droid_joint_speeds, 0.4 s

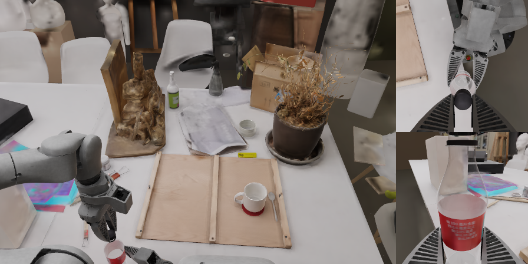R joints -84 -1 -43 -100 -16 -17 21, 353 312 98, 43 84 -34, 89 -46 1, 65. L joints -92 76 172 -136 -14 33 -69, 349 304 249, 0 -2 -100, -97 25 0, 29. Camera -173 28 1082, 76 3 -65, 4 -100 0

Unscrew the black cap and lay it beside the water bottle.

[0.00, 0.00, 0.00, 0.00, 0.00, 0.00, 0.00, 0.79, 0.06, -0.08, -0.30, -0.07, -0.52, 0.75, 0.16, 1.00]
